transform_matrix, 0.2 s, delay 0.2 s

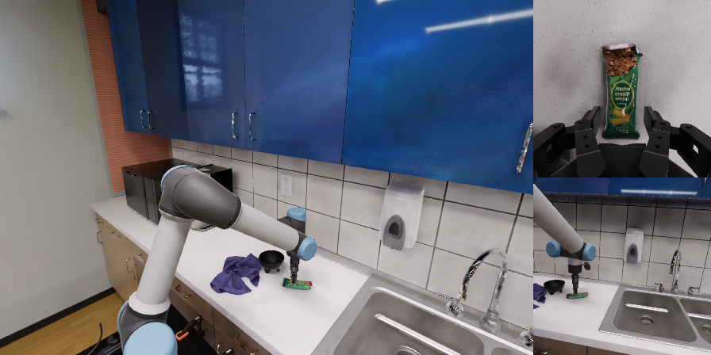R 601 -6 53, 0 0 -100, -85 -52 0, 50. Camera -179 -533 751, 72 64 -27, 66 -75 0
matrix: 0.522 -0.853 0.001 0.601 -0.853 -0.522 0.002 -0.006 -0.001 -0.002 -1.000 0.053; gripper: 0.050

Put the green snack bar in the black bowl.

matrix: 0.522 -0.853 0.001 0.602 -0.853 -0.522 0.002 -0.011 -0.001 -0.002 -1.000 0.038; gripper: 0.064
